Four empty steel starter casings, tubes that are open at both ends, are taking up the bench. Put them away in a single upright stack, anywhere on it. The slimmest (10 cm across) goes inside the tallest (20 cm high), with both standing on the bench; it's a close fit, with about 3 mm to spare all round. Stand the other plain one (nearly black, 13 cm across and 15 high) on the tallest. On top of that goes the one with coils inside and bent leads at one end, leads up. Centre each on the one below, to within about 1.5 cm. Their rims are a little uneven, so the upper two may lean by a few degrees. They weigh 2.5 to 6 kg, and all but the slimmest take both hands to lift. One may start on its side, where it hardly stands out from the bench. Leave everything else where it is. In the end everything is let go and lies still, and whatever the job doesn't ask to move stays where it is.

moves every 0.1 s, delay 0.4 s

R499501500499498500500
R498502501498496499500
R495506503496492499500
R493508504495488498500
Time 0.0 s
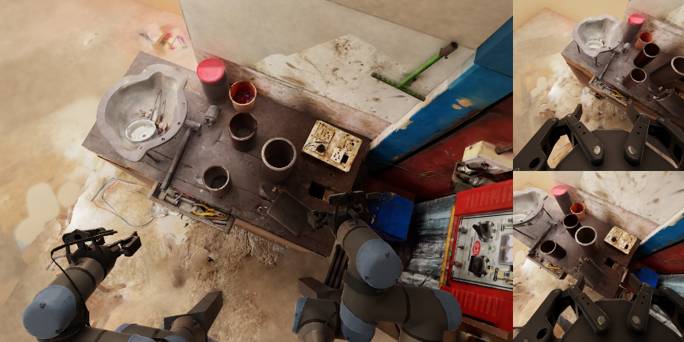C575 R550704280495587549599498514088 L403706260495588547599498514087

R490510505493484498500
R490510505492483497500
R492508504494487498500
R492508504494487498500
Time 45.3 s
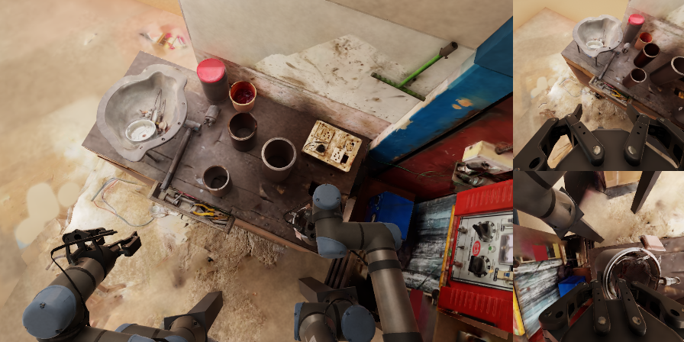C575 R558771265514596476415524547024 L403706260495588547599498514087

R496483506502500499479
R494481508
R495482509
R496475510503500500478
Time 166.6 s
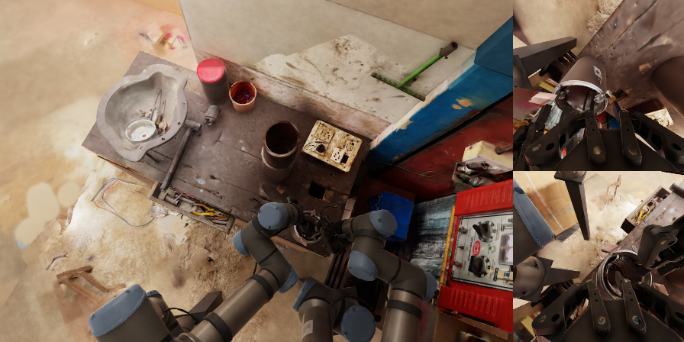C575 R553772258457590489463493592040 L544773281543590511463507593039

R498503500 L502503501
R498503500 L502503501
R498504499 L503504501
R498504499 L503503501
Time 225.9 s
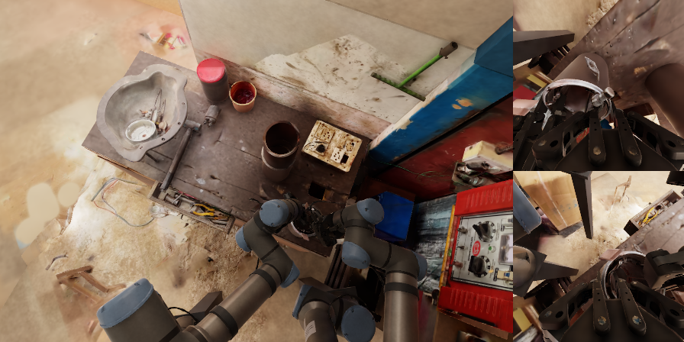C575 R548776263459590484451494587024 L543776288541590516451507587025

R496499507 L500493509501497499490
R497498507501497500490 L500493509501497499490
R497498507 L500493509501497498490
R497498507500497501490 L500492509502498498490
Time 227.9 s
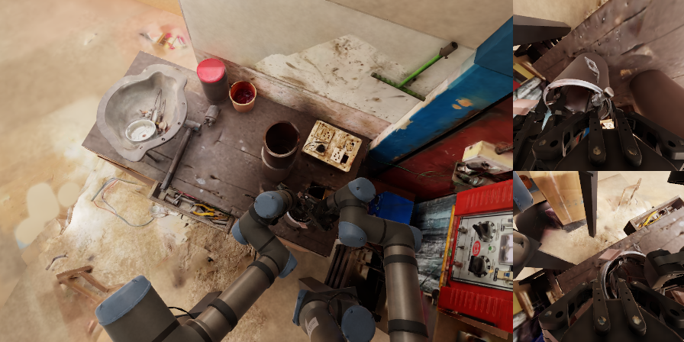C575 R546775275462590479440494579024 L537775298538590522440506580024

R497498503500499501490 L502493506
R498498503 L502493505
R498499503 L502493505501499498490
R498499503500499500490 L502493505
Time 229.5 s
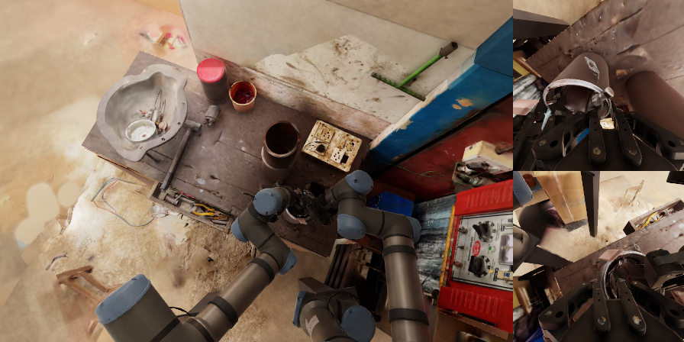C575 R546775278463590477436493577024 L536775301537590523436507577024

R498499500 L503493503
R498499500 L503493503
R498499500 L503493503
R498499500 L503493503
R498499500 L503493503
R497498500 L503492503
R497497500 L502492503
R497494500 L502489503
R497492500 L503486504
R498488501 L502482504
R497486501 L502480504
R497483501 L502477504502499498490
R497481501 L502475504
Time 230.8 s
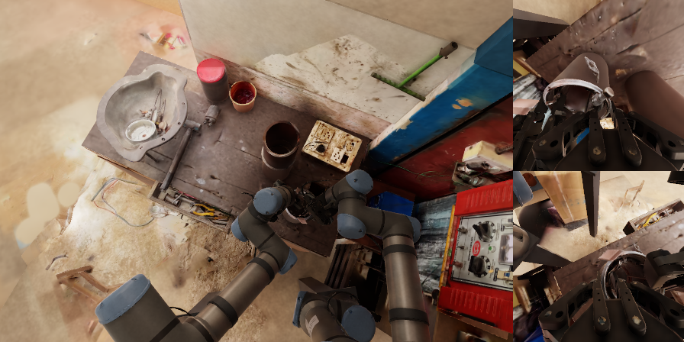C575 R546774279463590477436494577024 L536774302537590523436507577024

R498479501 L502473504
R497478501 L502471504
R497478501 L502471504
R497477501 L502471504
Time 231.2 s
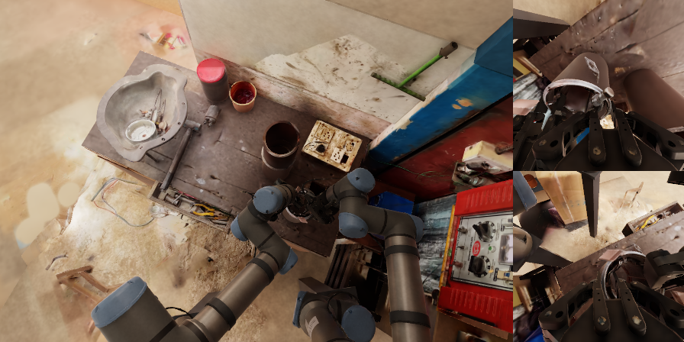C575 R545769279463590477436494576024 L535770302537590523436507576024

R497477501 L502471504
R497477501 L502471504
R497478501 L502471504
R497478501 L502471504
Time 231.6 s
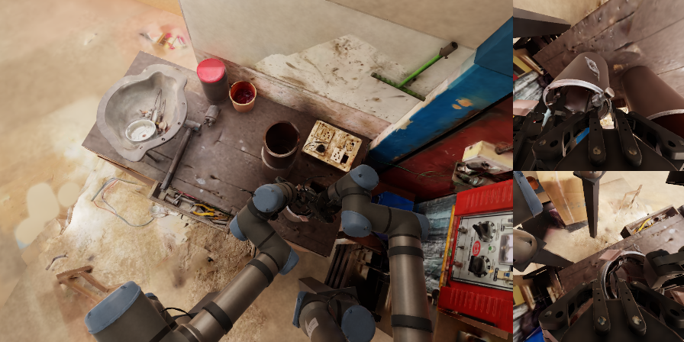C575 R545762279463590477436494576024 L535763302537590523436507576024

R497477501 L502471504
R497477501 L502471504
R497477501 L502471504
R497478501 L501471504
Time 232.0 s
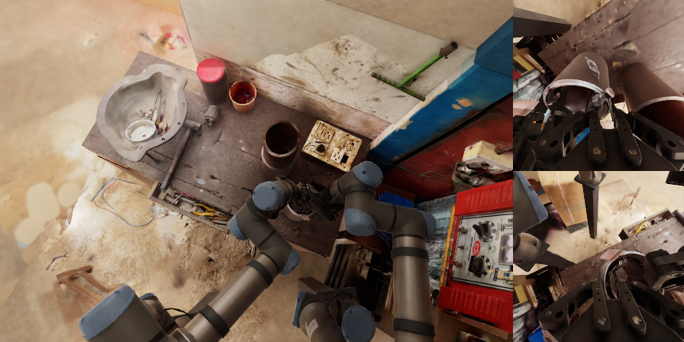C575 R545755280463590477436494576024 L535756303537590523435507576024

R497477501 L501471503
R497477500 L501471503
R497477501 L502470503
R497477501 L502471504
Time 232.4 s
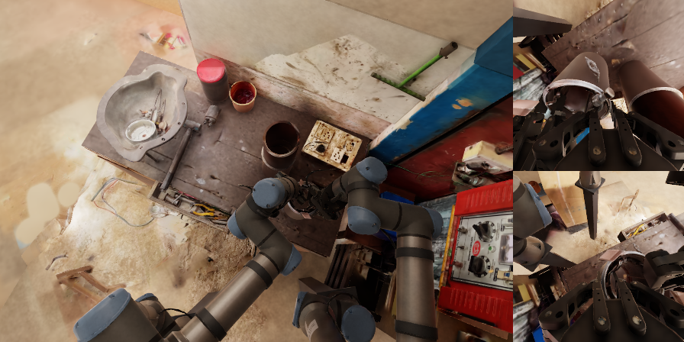C575 R545748281463590477436494576024 L535748304537590523435507576024

R497478501 L501471503
R497479500 L501472503
R497482500 L501475502
R498483500 L502477503
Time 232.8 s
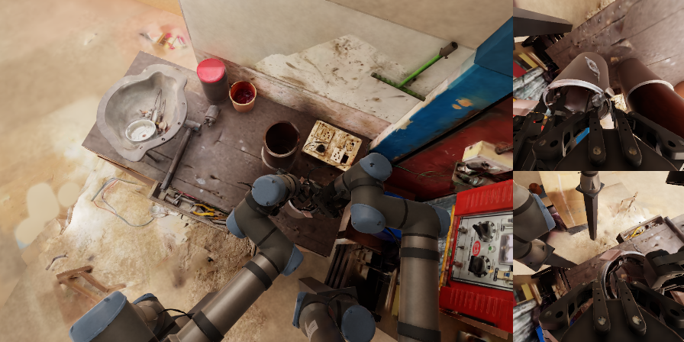C575 R545741281463590477436494576024 L535741304537590523435507576024

R498487500 L502480503
R497489500 L502482503
R497492500 L501486502
R497493499 L501487502
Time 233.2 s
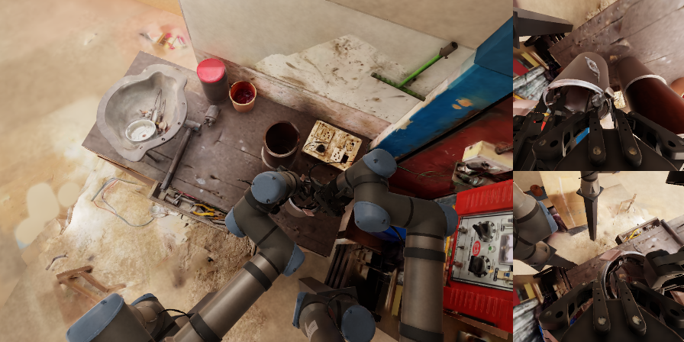C575 R544735281463590477436493576024 L535735304537590523435507576024

R498496499 L502489501
R498497499 L502491502
R498498499 L502491502
R498498499 L502491502
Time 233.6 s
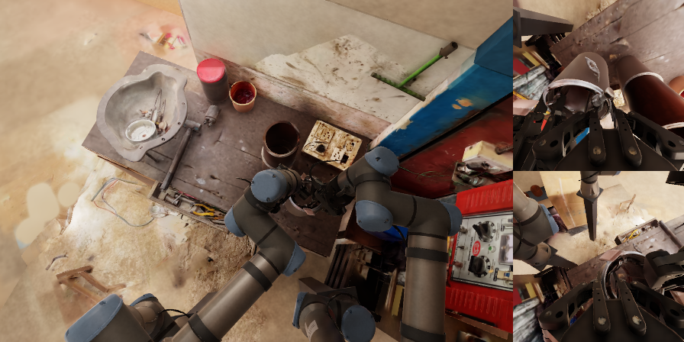C575 R544732282463590477436493576024 L534732305537590524436507576024

R498498499 L502491502
R498498499 L502491502
R498498499 L502491502
R498498499 L502491502
R498497500 L502490502
R498496500 L502489502
R498493500 L502487503
R497492501 L501485503
R497489501 L501482504
R496487502 L500480504
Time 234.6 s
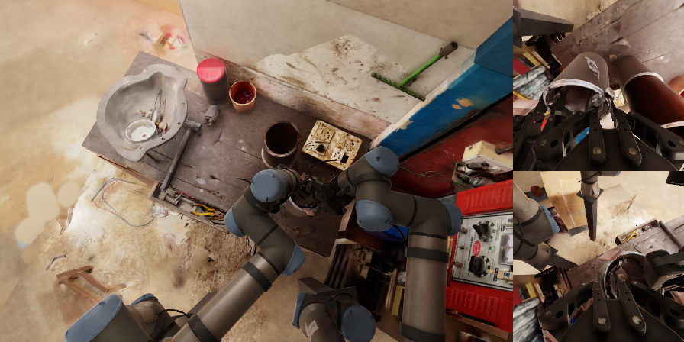C575 R544732282463590477436493576024 L534732305537590523436507576024

R497483502 L501477505
R496482503 L500475505
R496480503 L500473506
R495479504 L499473506
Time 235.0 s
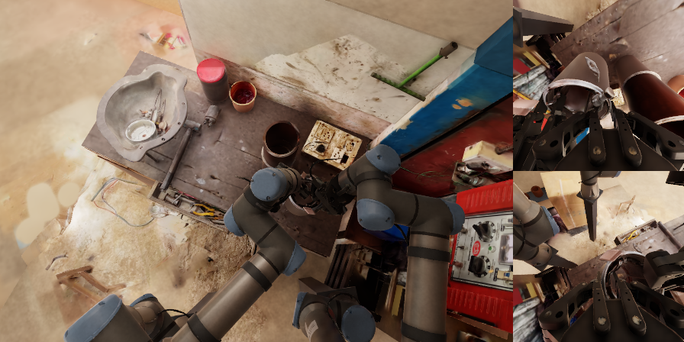C575 R544729282463590477436493576024 L534729305537590523436507576024

R496478504 L500472506
R496479503 L500472506
R496479503 L500473506
R496479504 L500473506
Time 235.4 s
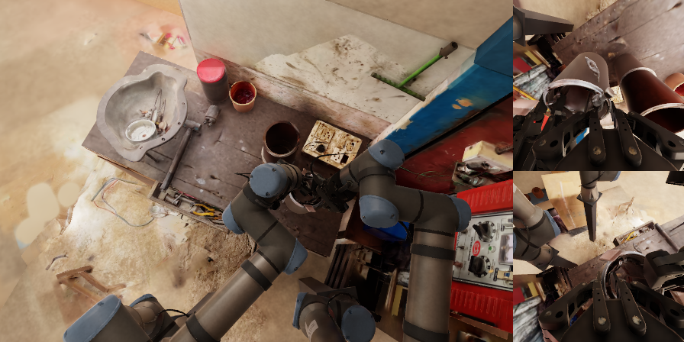C575 R544723284463590477436493576024 L534723307537590523436507576024

R496479504 L500473506
R496479504 L500473506
R497479503 L500473506
R497479504 L500473506
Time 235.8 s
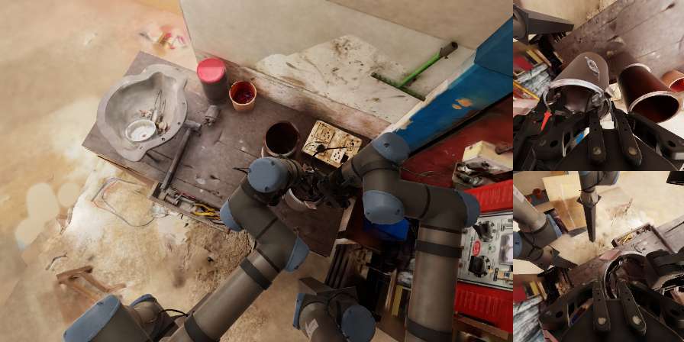C575 R543716285463590477436493576024 L533716308537590524436507576024

R496479503 L500473505
R496479504 L499473506
R496479503 L500473505
R497479504 L500473506
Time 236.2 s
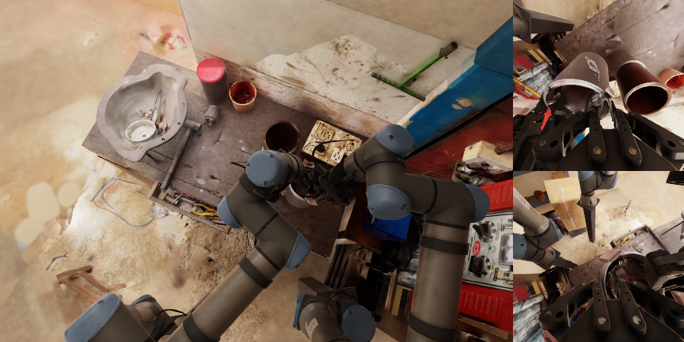C575 R542708287463590477436493576024 L532709310537590523436507576024

R496479503 L500473505
R496478504 L500473506
R496479503 L499473505
R496479503 L500473505
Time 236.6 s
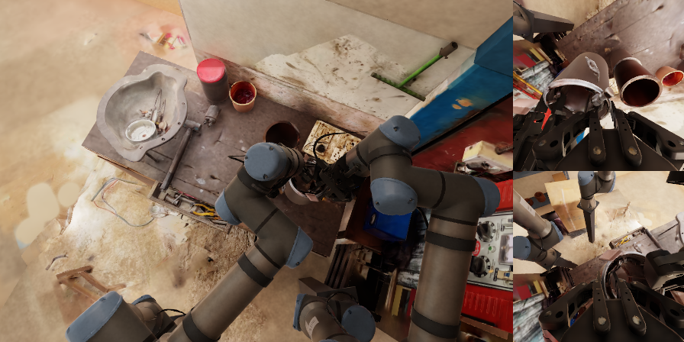C575 R542702288463590477436493576024 L532702311537590524435507576024

R496480503 L499475505
R497480504 L500475505
R497483503 L500477504
R497484502 L500479504
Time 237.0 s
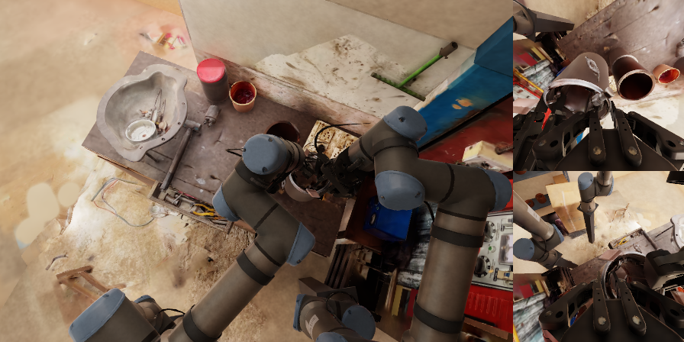C575 R541695290463590477436493576024 L531695313537590524435507576024

R497488501 L500483503
R497490501 L500484503
R497493500 L500488502
R498494500 L501489502
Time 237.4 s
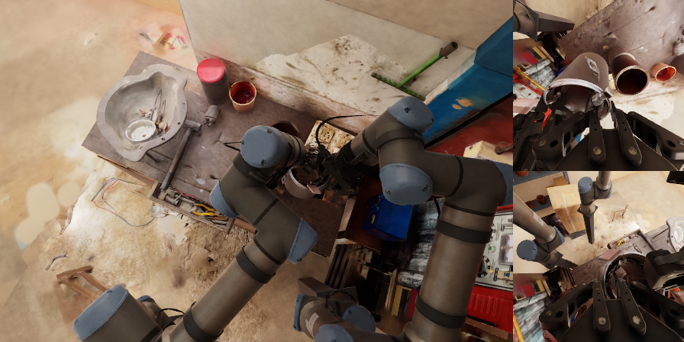C575 R541689291463590477436493576024 L531689314537590524435507576024

R498497499 L501492501
R498497499 L501492501
R498498499 L501493501
R498498499 L501493501
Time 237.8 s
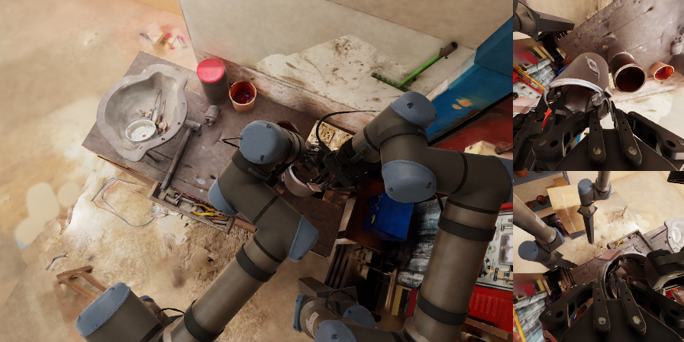C575 R540686292463590477436493576024 L530686315537590524436507576024

R498498499 L501493501
R498498499 L501493501
R498498499 L501493501
R498498499 L501493501
R498498499 L501494501
R498497500 L501494501
R497497500 L501493502
R497497501 L500493503
R497497502 L500493504
R496497503 L499493505
R496496504 L499492506
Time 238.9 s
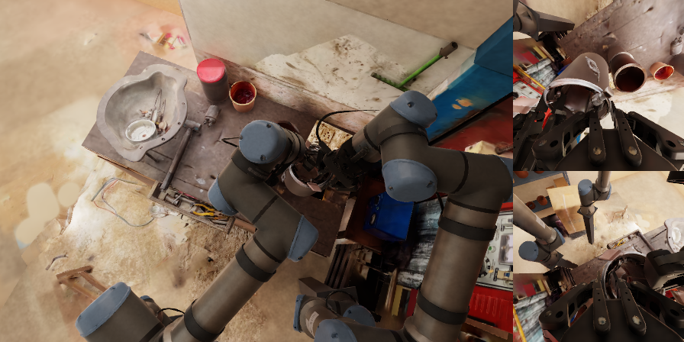C575 R540686292463590477436494576024 L530686315537590524435507576025

R495496504 L498492506
R495496505 L498492507
R495497505 L498493507
R495497506 L498493507
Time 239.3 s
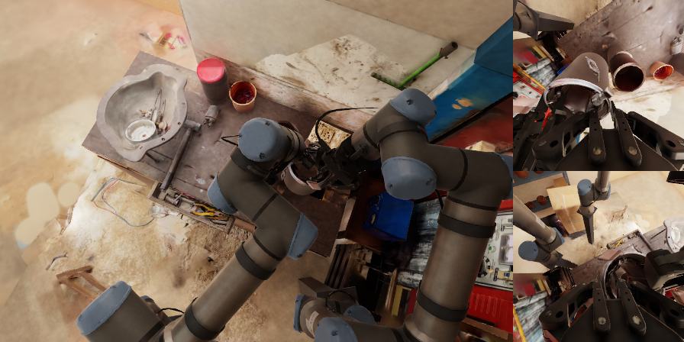C575 R540686293463590477436493576024 L530686316537590524435507576024

R495496505 L498493507
R495496506 L498493507
R495497506 L498493507
R495497506 L498494508
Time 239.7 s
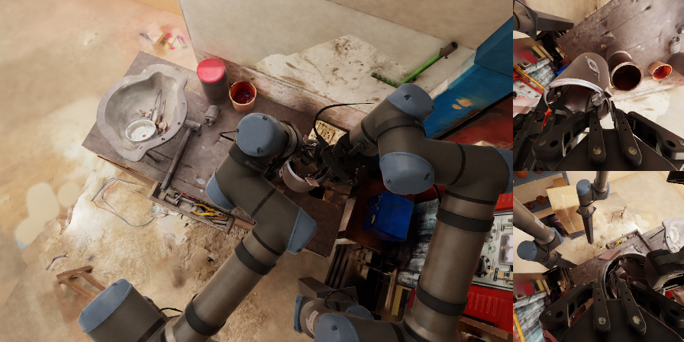C575 R539685295463590477436493576024 L529685318537590524435507576024

R495497505 L498494507
R495497506 L498494507
R495498505 L498494507
R495498506 L498494508
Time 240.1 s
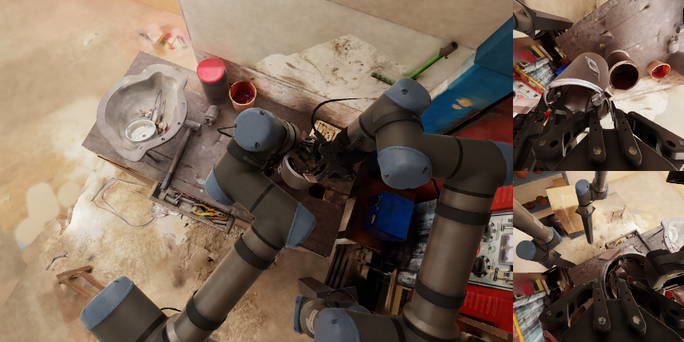C575 R538685298463590477436494576024 L528685321537590524435507576024

R495498506 L498494507
R494497506 L497494507
R495497505 L498494507
R495497505 L498494507
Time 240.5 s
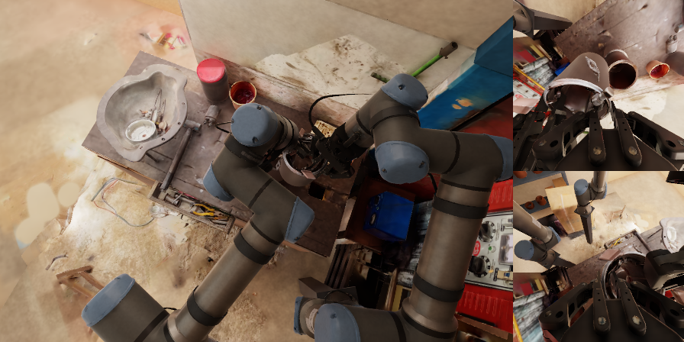C575 R537685300463590477436494576024 L527685323537590524436507576025

R495497505 L498494507
R495497506 L497494508
R495497506 L498494508
R495498506 L498494507
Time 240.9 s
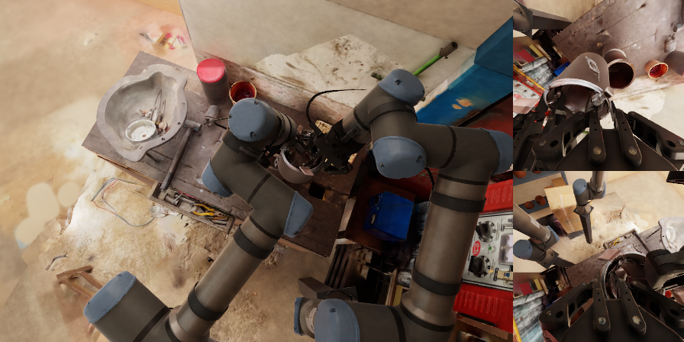C575 R536685302463590477436494576024 L526685325537590524436507576024

R495498505 L498494507
R496497503 L499494505
R496497503 L499494505
R496497502 L499494504
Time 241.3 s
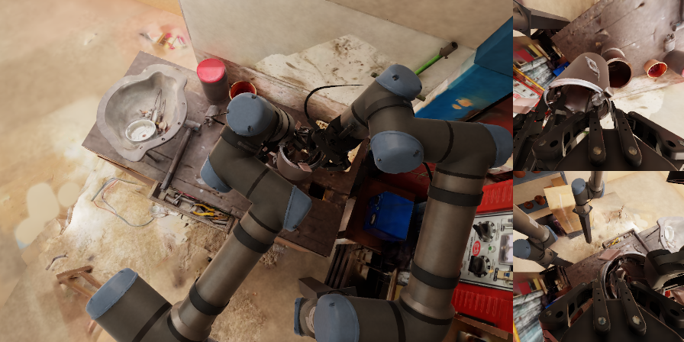C575 R534685305463590477436494576024 L525685328537590524435507576025

R496498503 L499494505
R496497503 L499494505
R496497503 L499494505
R496497502 L499493504
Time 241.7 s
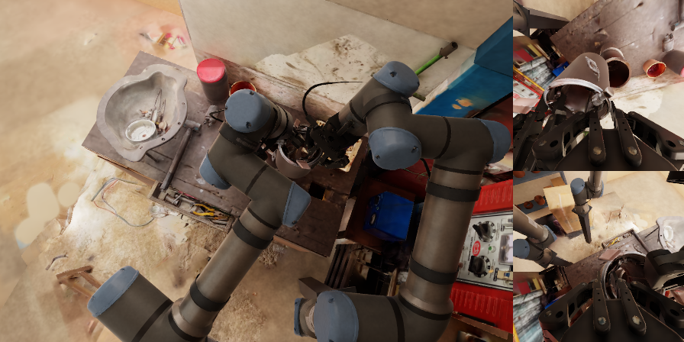C575 R534685306463590477436494576024 L524685329537590524435507576025

R497497502 L499494503
R497497501 L499494503
R497497502 L500494504
R497498502 L500494504
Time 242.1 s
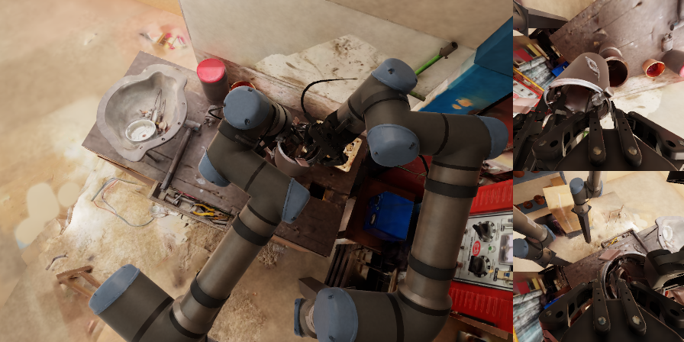C575 R533685308463590477436494576024 L523685331537590524435507576025

R497498502 L499494504
R497498501 L500494502
R497497501 L500494503
R497497501 L500493503
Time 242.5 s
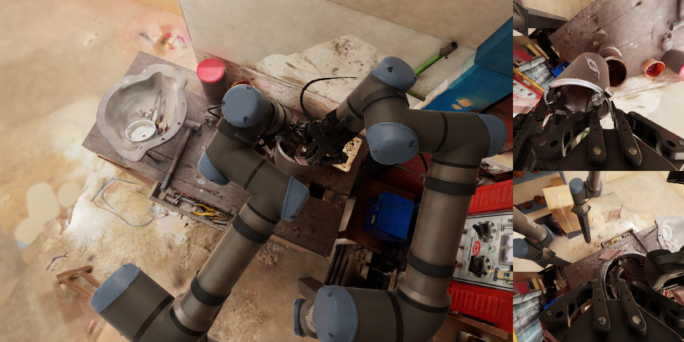C575 R533685309463590477436494576024 L523685332537590524436507576024

R497497501 L499494503
R497497501 L500494502
R497497501 L500494503
R497497501 L500494503
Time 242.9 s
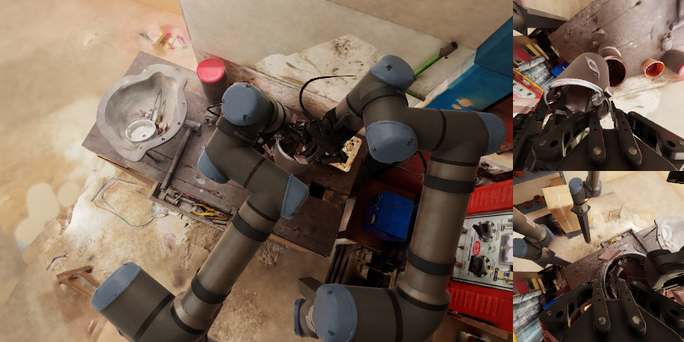C575 R532685309463590477436493576024 L522685333537590524435507576024

R497498501 L500494503
R497498500 L500494502
R497497500 L500494501
R498497499 L501494501
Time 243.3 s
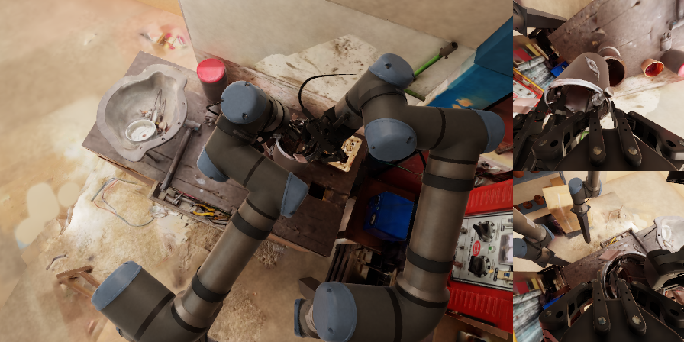C575 R532685310463590477436494576024 L522685333537590524436507576024

R498497499 L501494501
R498497499 L501493500
R498497498 L501493500
R498497498 L501493500
